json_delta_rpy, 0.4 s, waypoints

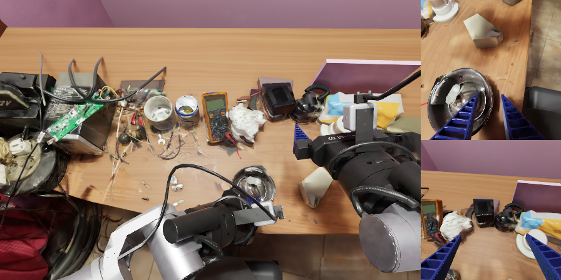R 346 -211 191, 81 14 -56, 16 -99 -1, 103. L 175 -93 53, 25 -67 -70, -96 -24 -12, 39. Camera 133 4 703, 32 4 -95, 3 -100 -3

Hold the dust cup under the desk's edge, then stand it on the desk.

{"left": {"position": {"x": 0.1, "y": -0.1, "z": -14.7}, "grip": 0.37}}
